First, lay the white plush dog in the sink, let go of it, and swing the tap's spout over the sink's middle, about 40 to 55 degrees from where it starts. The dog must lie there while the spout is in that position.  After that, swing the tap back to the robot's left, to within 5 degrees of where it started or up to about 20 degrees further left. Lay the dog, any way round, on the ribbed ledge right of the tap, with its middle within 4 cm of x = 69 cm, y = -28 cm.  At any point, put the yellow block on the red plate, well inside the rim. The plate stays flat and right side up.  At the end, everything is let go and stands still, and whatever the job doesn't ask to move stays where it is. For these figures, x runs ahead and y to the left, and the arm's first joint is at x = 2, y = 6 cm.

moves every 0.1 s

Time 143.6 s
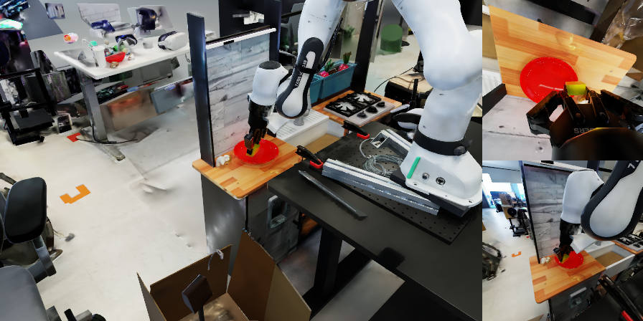C534 R510693548486599508447499415041e581540517

R513497545
R510500539
R507510531
R504516523
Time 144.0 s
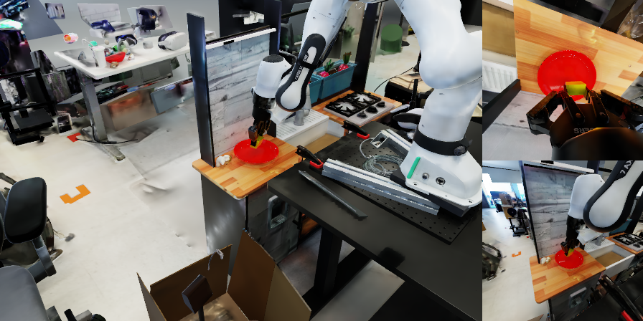C534 R514693561486599508447500415041e586542523

R502519516
R500516510
R499514506
R498512504
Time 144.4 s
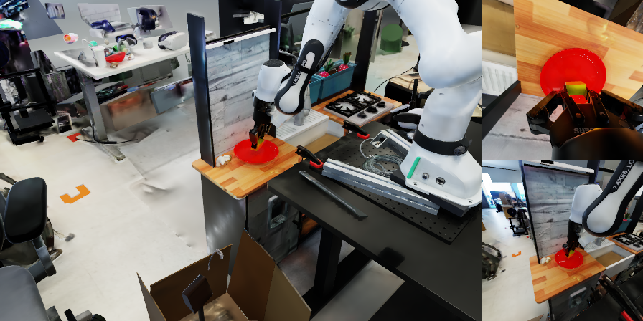C534 R515699564486599508448499415041e586548526

R499511503
R500510502
R500509502
R500509503
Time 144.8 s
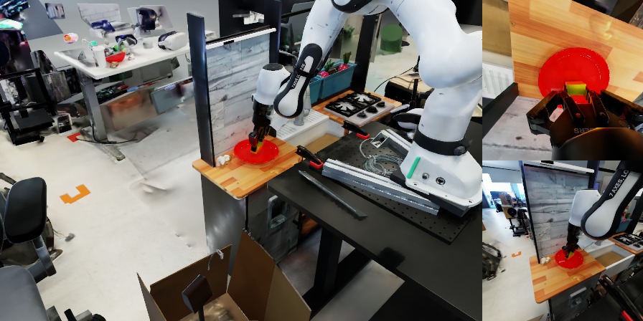C534 R514702564486599507447499415041e585551527

R501508503
R501506503
R501503503
R501501503
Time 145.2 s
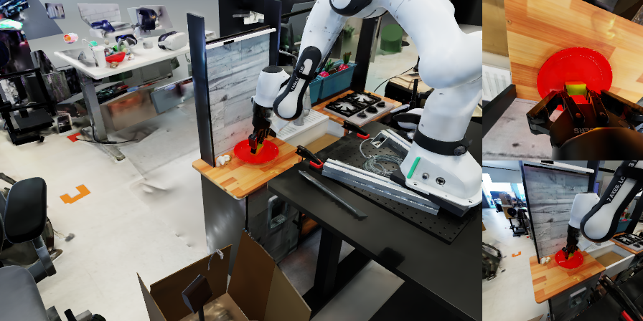C534 R514704564486599507447498415041e585553527

R501499503
R502499502502499499526
R502499502501499499526
R501499501501499499526
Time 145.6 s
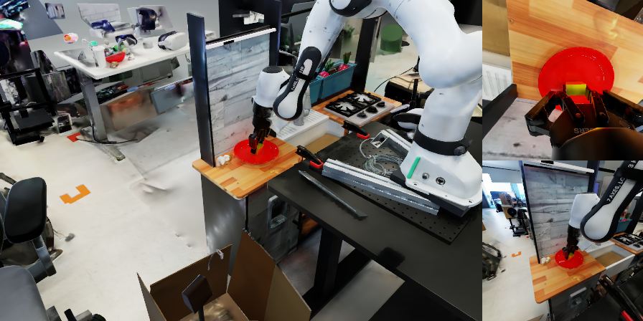C534 R515704565486599507448499415051e585553527

R500499500501499499519
R500499500501500499510
hold
hold
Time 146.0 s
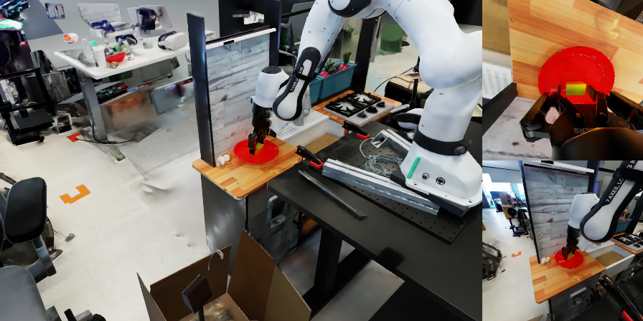C534 R514704565487599508449500414066e584553527

hold
R501498500
R501498500
R501498499
R501498499
hold
R501499499
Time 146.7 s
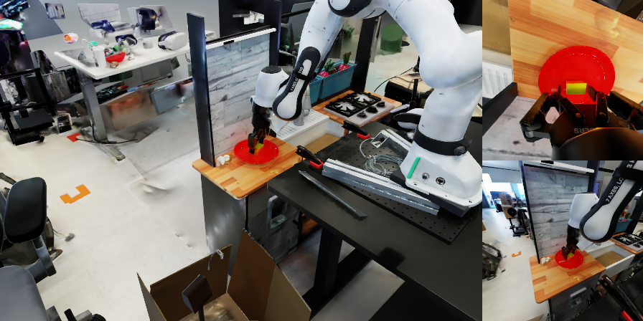C534 R514704565487599508448501414066e584553526

R501500498
R502500498
R502500498
R502500498
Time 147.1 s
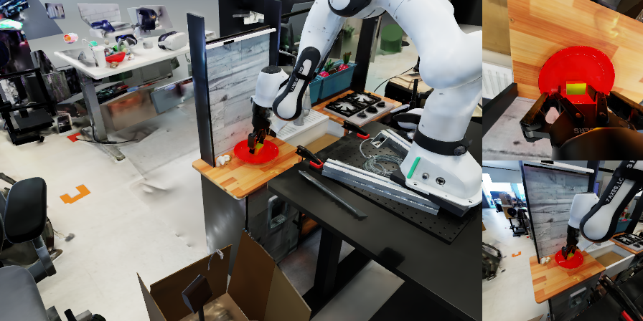C534 R514704565487599508448500415066e584553526

hold
hold
hold
hold
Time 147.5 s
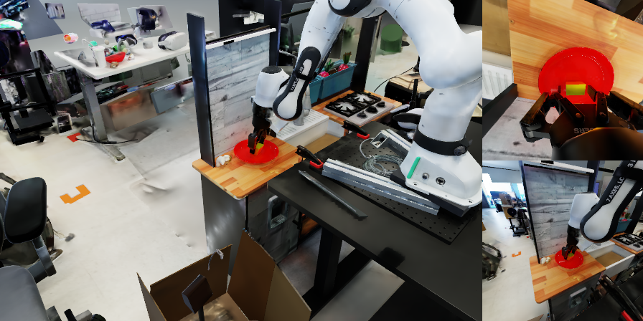C534 R515704565487599508448500415066e584552526

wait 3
R500488499
R501475497
R497464493502493501500
R494458488503487502500
R489464483504480503500
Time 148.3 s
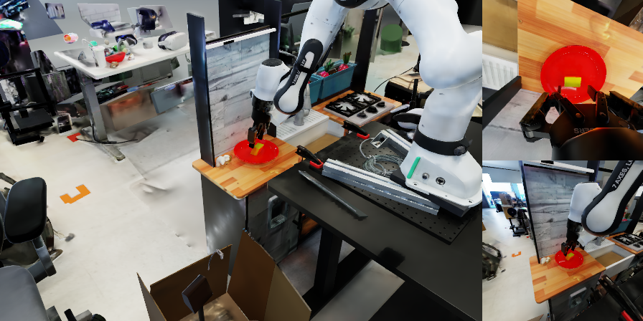C534 R513695564486598510453502412066e585546524

R486472481505475504500
R483482481506473505500
R481489482506472505500
R480494484506471505500
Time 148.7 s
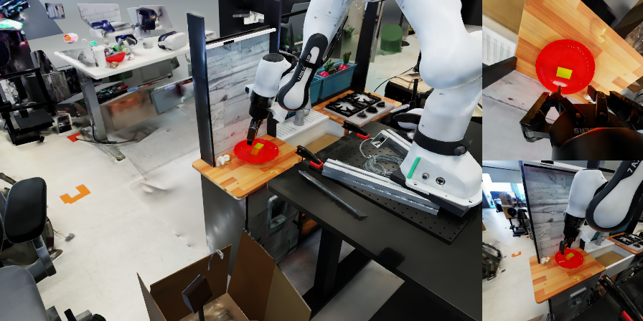C534 R509689559480597512475506403066e585541522

R479496486507471506500
R478498488507471506500
R477500488507471506500
R477503489507471506495
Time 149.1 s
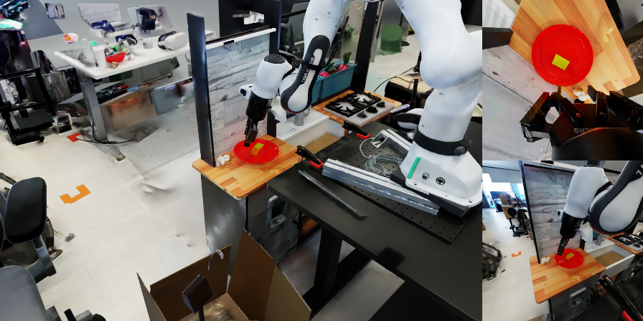C534 R504687555474596512498511401066e585541522

R475505489507471506495
R473507490507471507500
R470508490507471507500
R468510491507473507500
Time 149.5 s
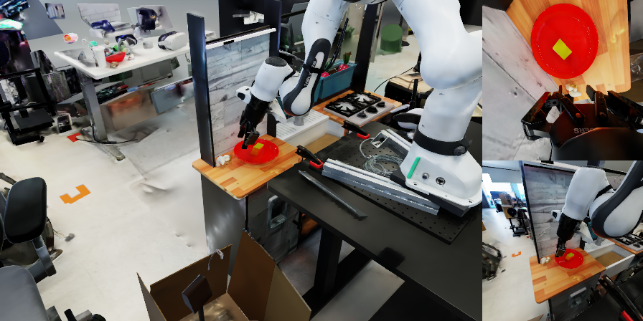C534 R499687550467594510526519405061e584543522

R467510492506475507500
R469510493505479507500
R471511496504484506500
R475512499503488505500
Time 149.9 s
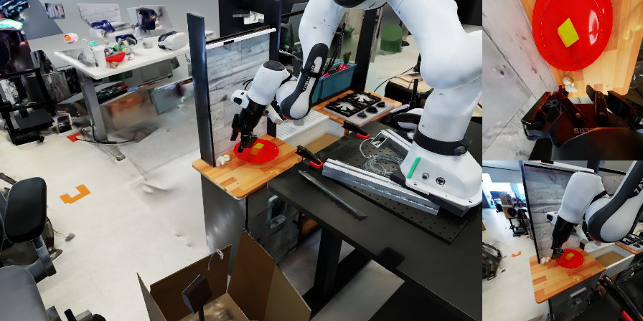C534 R494689546463593508542524412061e582546523

R477512500502490505500
R478511500501492505500
R480511500501492505500
R481511501501493504500
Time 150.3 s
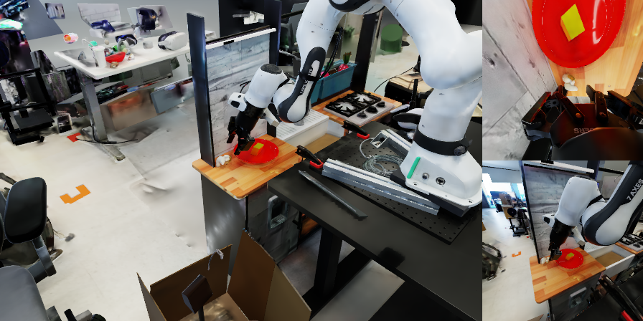C534 R491691545462592507547526415061e581549523

R482510502501494504500
R484508503501495504500
R487507504501496504500
R489505504501496503500
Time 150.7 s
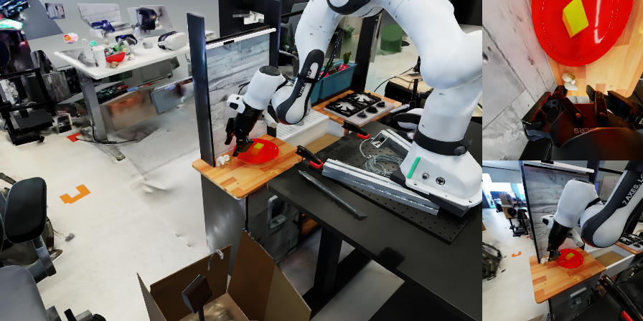C534 R489692545461592506548526416061e581551524

R489505504501496503500
R489504504500497503500
R490504504500497503500
R492505503500498503500
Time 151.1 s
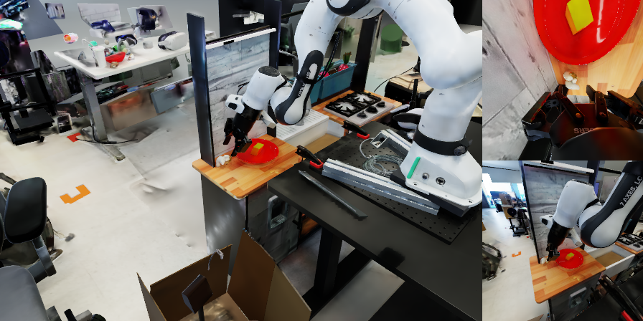C534 R488692545460591506549527417061e581552524

R495504503
R497502502
R498500501
R499498500
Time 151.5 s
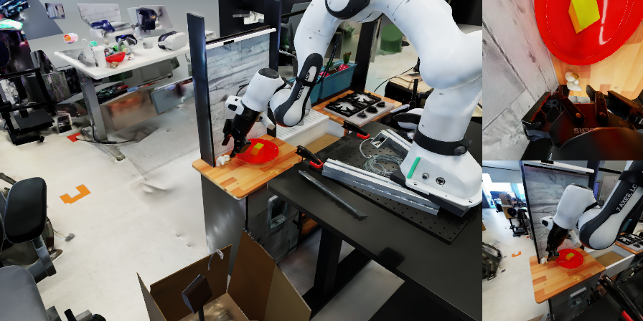C534 R486694546458591506550528418061e581555525

R500498499
R501498499
R501499498
R502499499
R502499499
R502499499
R502499499
R502499499
R502499499
R502499499
R502499499
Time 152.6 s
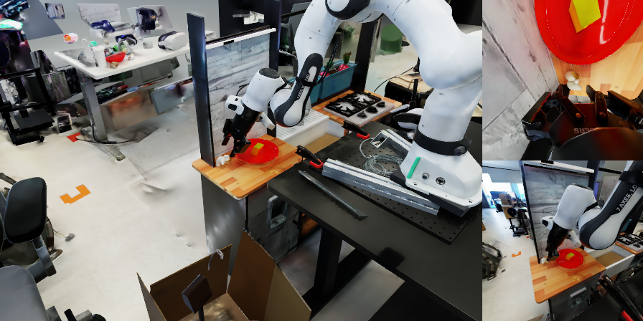C534 R486694546458591505550528418061e581555525

R502499499
R501498500
R501498500
R501498501
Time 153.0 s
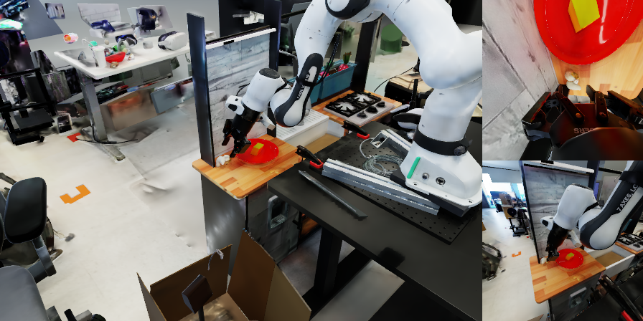C534 R486693546458591505550528418061e581555525

hold
hold
hold
hold
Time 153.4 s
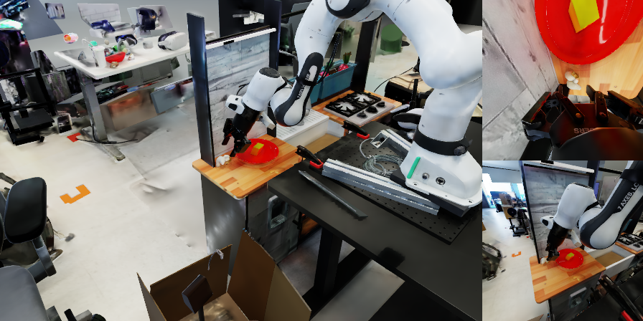C534 R486693546458591505550528418061e581555525

hold
hold
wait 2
R496509499500500500505
R493516498500500500505
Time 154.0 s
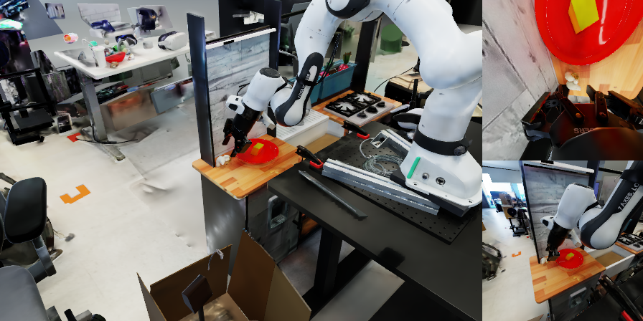C534 R487693546458591506550528418062e581555525

R491521498
R490520499
R487521501
R486520503
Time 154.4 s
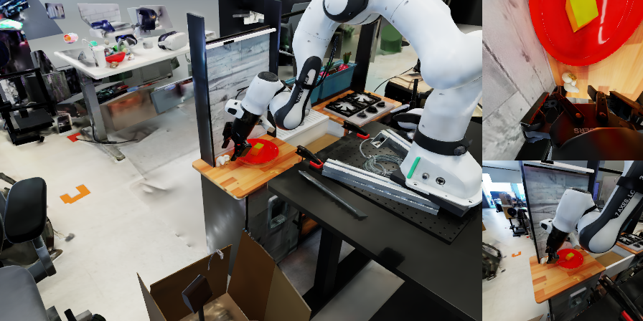C534 R486697544459591505551528419067e579557524

R486519504
R487519505
R487519505
R488519504
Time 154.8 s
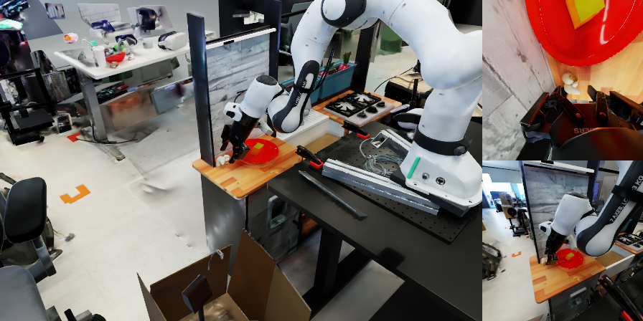C534 R485700544459591505551528419067e578560524

R488518504
R489515504
R491512504
R492510504
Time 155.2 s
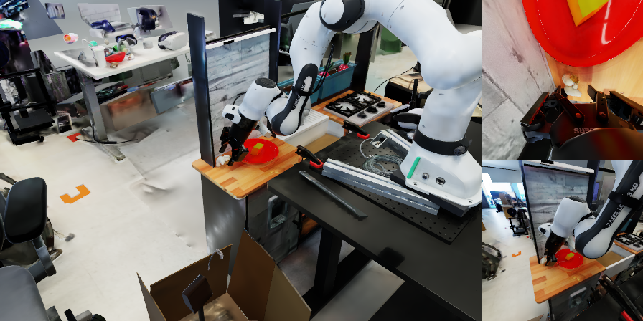C534 R484702545459591505551528418067e578563524

R493509503
R493509503500501501460
R493509503500501501460
R494509502500500500460
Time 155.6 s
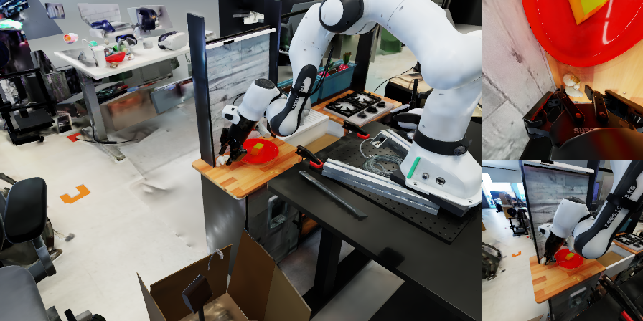C534 R483703545458591506550528418050e578564524

R496507502500500500460
R498504502500500500460
R499501501500499500464
R500500500500499500472
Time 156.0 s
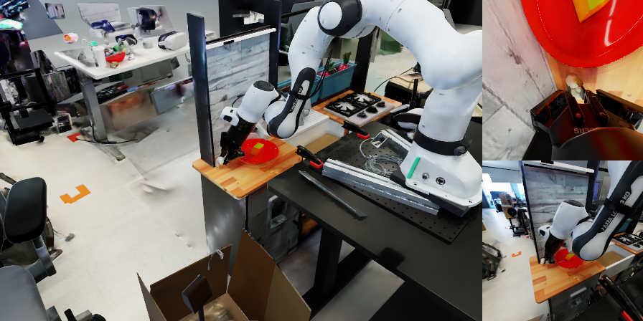C534 R482704546458590506550529418026e577566524

R501499499500499500475
R502500498499500500475
R502500499499500500475
R502500499
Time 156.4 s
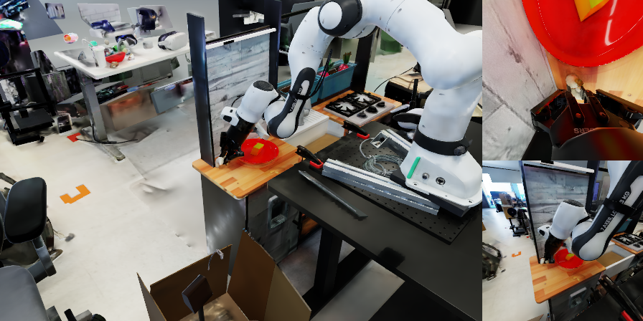C534 R482704546458590506550529418025e577566524

R502500499
R502500499
R502500499
R502500499
R502500499
R502500499
R502500499
R502500499
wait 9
R507489495
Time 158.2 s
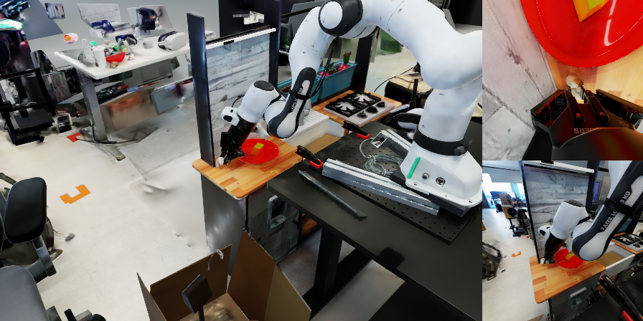C534 R482704545458590505550528418025e578565525

R514479491
R526463487500503499490
R536448487500506499490
R541447495499511498490
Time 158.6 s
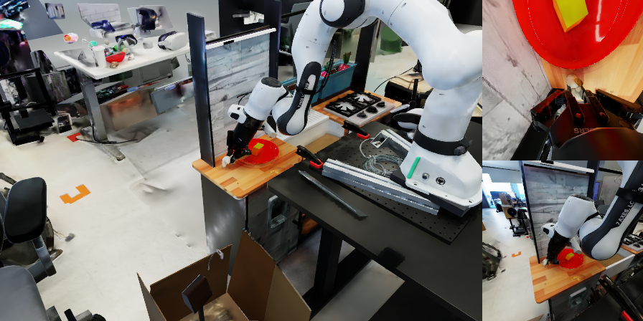C534 R490699541459591504549526417024e577557522

R543449502498516497490
R538458507498517497490
R538469513496520498490
R537478517496522498490
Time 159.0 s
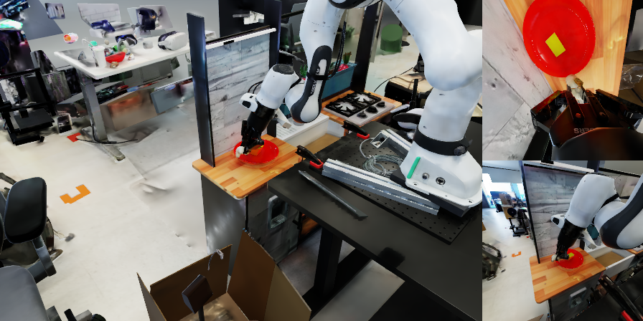C534 R503690544464593508537522410024e579543518

R526484516496519499490
R525488519496520499490
R526489522495523499490
R530491527495526498490
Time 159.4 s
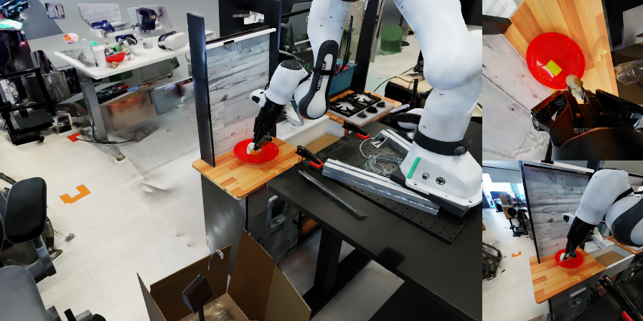C534 R514689548469594509520516403024e583539519

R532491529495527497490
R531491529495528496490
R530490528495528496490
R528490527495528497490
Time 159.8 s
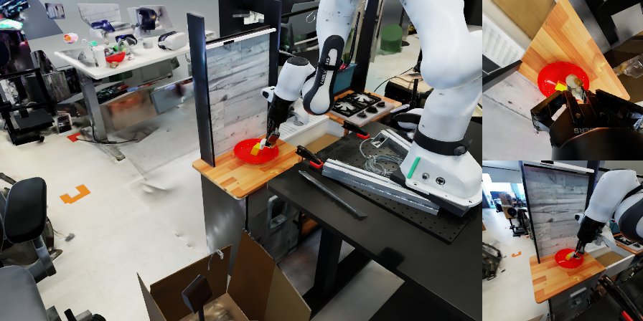C534 R526690556476597511495510401024e588536521

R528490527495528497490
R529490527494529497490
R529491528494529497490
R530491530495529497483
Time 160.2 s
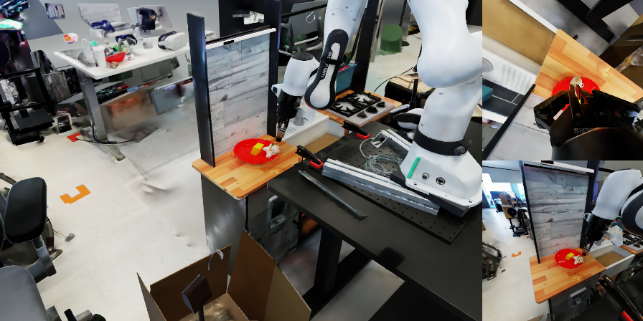C534 R538690563484598510469505405008e594534524

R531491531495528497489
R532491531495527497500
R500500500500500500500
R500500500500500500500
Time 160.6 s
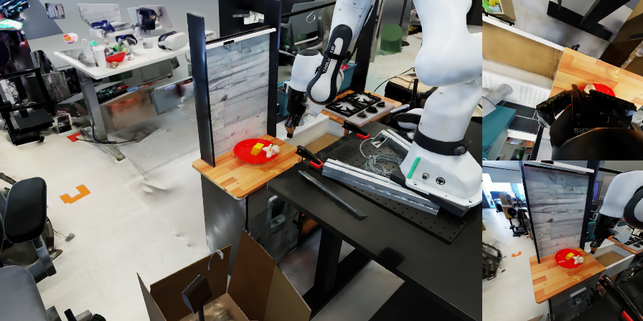C534 R548691567490599508454502411001e600533527

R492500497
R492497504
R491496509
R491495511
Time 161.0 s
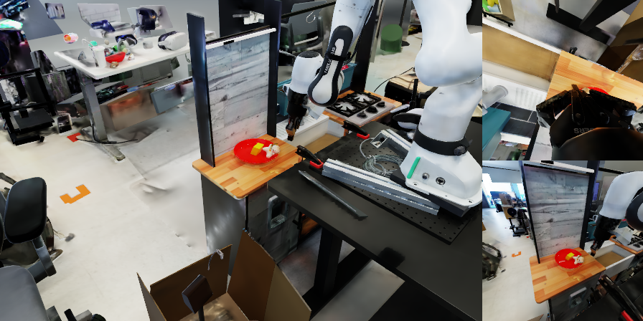C534 R548692565490599506455501410001e599533527

R491495511502501502500
R483492509502495500526
R474489507501489499526
R471489504501482497540
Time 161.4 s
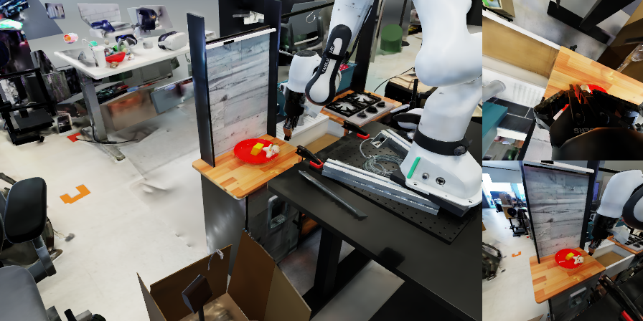C534 R544691565490599506460502408016e599533527

R472489503500478496540
R475491503500475496540
R477493504500474496540
R478497504500475496539
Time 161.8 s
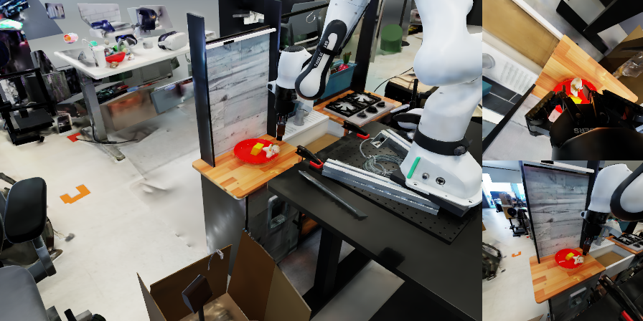C534 R537687563493600503484502401051e600533527

R478500505500477496530
R481503505500482497521
R482505505500485498513
R485506506500488498500
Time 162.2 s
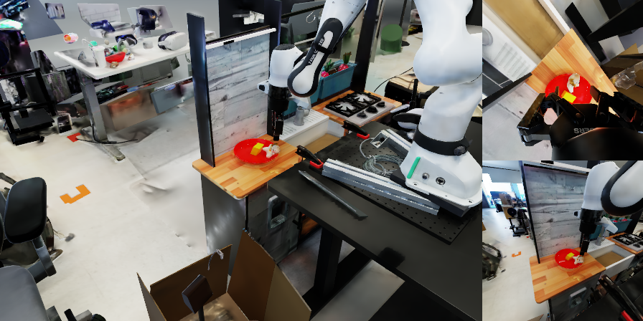C534 R533687562496600502500502400077e600534527

R486507506500490499500
R486506506500491499500
R485506506500491499500
R485506506500492499500
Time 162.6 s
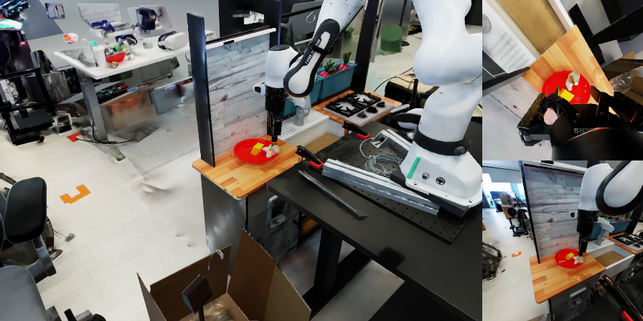C534 R530687561498600501510501400077e599536528

R487505506501493499500
R490505507501496500500
R493504507
R494504507
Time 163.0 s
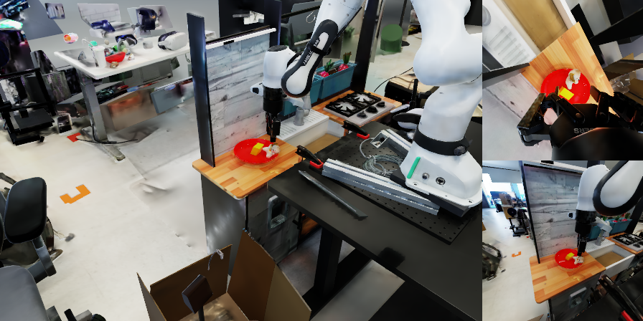C534 R528688561498600500514501401077e598537528

R494503507
R494503507
R495503506
R496502503
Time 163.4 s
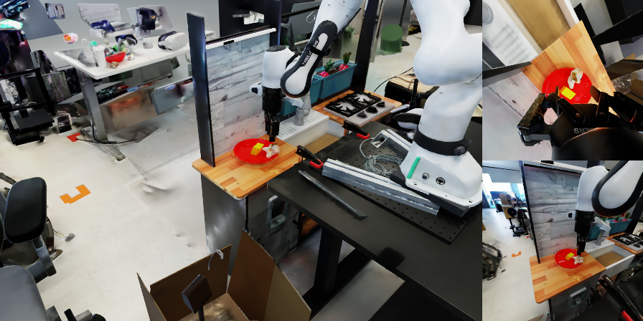C534 R527688563498600501515501401077e598538529

R498502501
R499501500
hold
hold
